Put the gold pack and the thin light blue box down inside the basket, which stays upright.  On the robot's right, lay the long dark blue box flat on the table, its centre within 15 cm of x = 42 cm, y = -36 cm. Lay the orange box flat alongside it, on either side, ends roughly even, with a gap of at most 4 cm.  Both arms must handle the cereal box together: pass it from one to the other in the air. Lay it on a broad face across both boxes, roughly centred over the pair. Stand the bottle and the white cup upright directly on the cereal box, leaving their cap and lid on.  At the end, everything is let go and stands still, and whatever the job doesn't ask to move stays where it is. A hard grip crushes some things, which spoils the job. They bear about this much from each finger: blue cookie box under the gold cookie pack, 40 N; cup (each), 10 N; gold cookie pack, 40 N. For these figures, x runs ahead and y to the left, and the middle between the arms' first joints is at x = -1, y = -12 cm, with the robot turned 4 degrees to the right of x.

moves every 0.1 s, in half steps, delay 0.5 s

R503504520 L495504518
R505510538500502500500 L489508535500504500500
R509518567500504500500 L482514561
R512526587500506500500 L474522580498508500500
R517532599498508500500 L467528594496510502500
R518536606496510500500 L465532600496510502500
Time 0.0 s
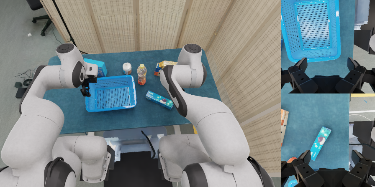C562 R553703360500600499503499400085e555618243 L427702361501600500503500400085e429617242

R518536610496510500500 L463534602494510502500
R518536610496510500500 L463532602494512504500
R518534610496510500500 L461532601496512504500
R518534610498512500500 L460530603496512504500
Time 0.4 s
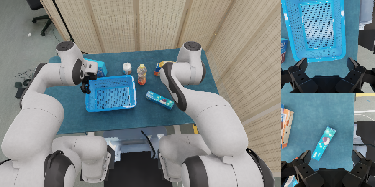C562 R553704367500600501502501400085e554615249 L426702367502600502502502400085e429615248

R518534610498512500500 L461530601496512504500
R516534609498512500500 L461530601496512504500
R516534609498510500500 L460530603498510504500
R514534611498510500500 L462532604498510504500
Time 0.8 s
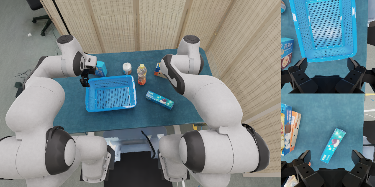C562 R555708380500600500500500400085e554611265 L422705380502600502498502400085e428611263

R516534611500510500500 L462532604498510504500
R516536611500512500500 L463532602498512502500
R516536611500512500500 L462532604498512502500
R514536609500512502500 L464532604498512502500
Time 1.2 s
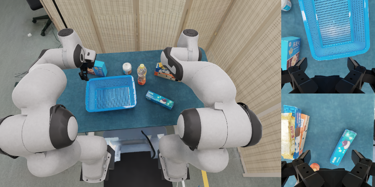C562 R558711393500600500496500400085e554610280 L418708392502600501494501400085e427610277

R514534607500510502500 L464532604498510502500
R513532603500510502500 L467532602498510500500
R511530595500510502500 L469530598498510500500
R510530589500512502500 L471530594498510498500
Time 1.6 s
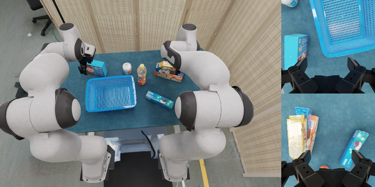C562 R559714407501600500492500400085e554611294 L414711405501600501489501401085e426611291

R510528581500512502500 L474528586496510498500
R509524573498510502500 L476524577496510498500
R506520555498508502500 L484520557496508498500
R505518546498508502500 L487516545494506496500
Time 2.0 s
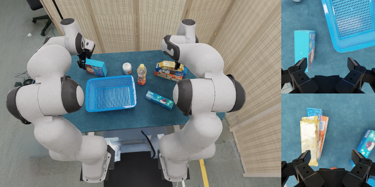C562 R561718420501600500489500401085e555615307 L410714418499600501485501401085e426614304

R505514538498510502500 L489514537494506496500
R504512532496510502500 L490512533494506496500
R504512526496508502500 L492510527494506496500
R503510520496506502500 L492512526494504496500
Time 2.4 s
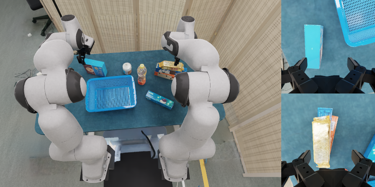C562 R563721430501600501486501401085e555619316 L407717429498600502481502402085e425619314

R501510514496506502500 L494512524494504496500
R501508508 L494512524494506496500
R502508506 L494512524496506496500
R502508506 L494512522496506496500
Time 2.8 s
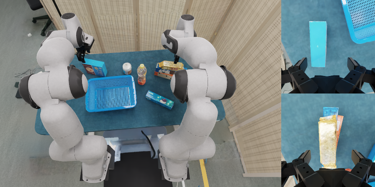C562 R563722435501600502484502401085e555621320 L405719434498600502479502402085e424621319

R502508504 L497510516496504496500
R502508504 L497508510494502496500
R500506504 L500508506494502496500
R500502504 L500506504494502496500
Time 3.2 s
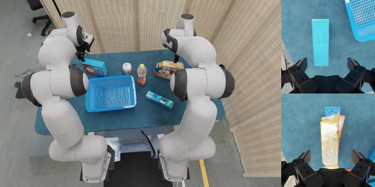C562 R563722436501600501483501401085e555622322 L404719437498600502477501403085e424623322

L500506504496502496500
L500506502496502496500
L500506504
L500506502
